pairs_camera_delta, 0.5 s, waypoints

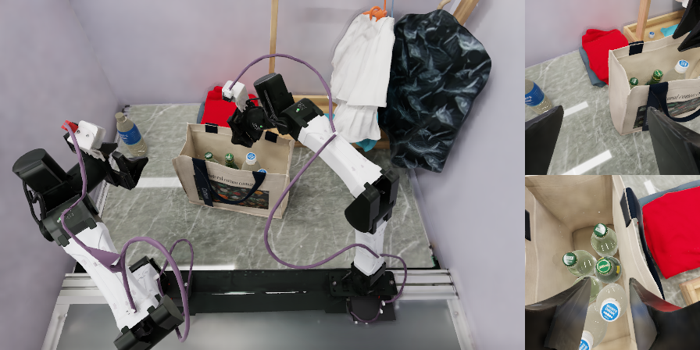R -71 -118 851, -78 3 63, 35 -80 48, 43. L -314 -54 698, 41 -69 59, 91 37 -19, 87. Camera 970, 2 -51 -86

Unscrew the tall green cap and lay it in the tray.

R: position x=-5 y=+8 z=-7 rotation rx=-0.1 ry=-1.2 rz=-1.6 grip=+1 | L: position x=+7 y=+1 z=-4 rotation rx=+0.5 ry=+1.5 rz=+1.3 grip=+1
